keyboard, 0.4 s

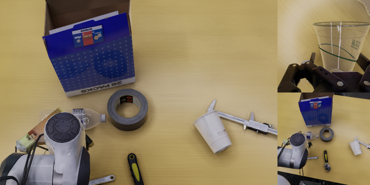R -196 980 337, -13 98 12, 70 1 71, 88. Camera 1001, 0 86 51, 100 0 0

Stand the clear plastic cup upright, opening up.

-
